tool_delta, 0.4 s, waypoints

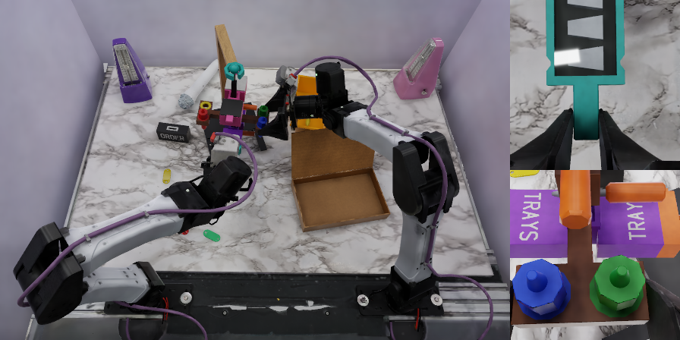R 33 766 594, -97 22 10, 11 4 99, 70. L -64 805 434, 8 58 81, 99 1 -11, 14. Camera 936, 1 87 50, 100 -1 0

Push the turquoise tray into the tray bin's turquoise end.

R500500500500500500487 L507500509500500500487
